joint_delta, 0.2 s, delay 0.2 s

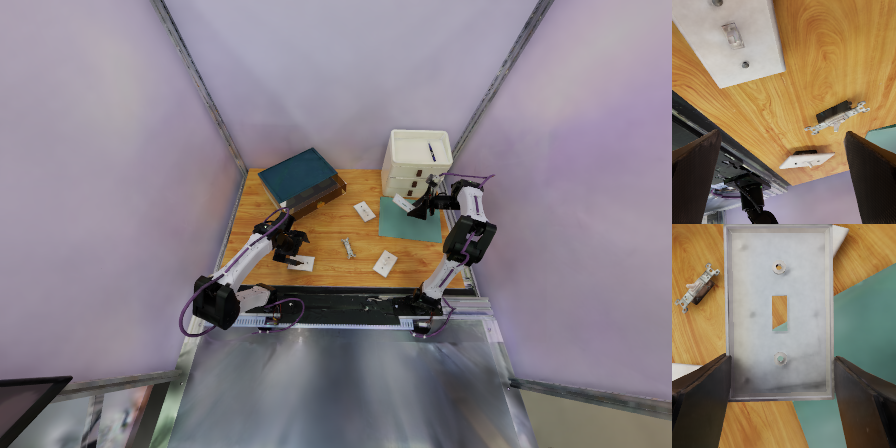R joints -21 110 95 -79 -68 -75, 371 -293 186, 31 87 -38, 84 -43 -32, 69. L joints -21 67 49 -58 7 -97, 195 173 112, 17 -20 -96, 95 -23 22, 85. Camera -158 25 954, 50 1 -86, 2 -100 0

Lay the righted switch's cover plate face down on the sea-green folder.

R513550473502623274487 L487581501436429399501
